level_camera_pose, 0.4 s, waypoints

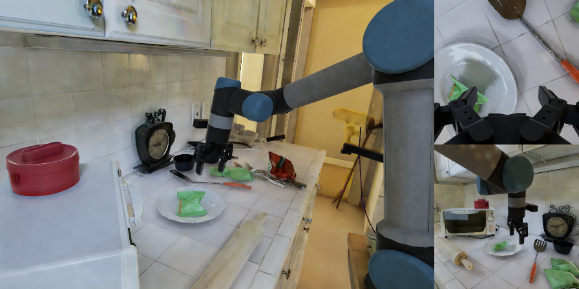R 0 366 838, -14 99 -2, 76 12 63, 85. Camera 461, 2 31 95, 100 -6 0
R500592459486599498576512563085

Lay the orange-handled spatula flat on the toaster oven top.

R519592477470595502527507596085
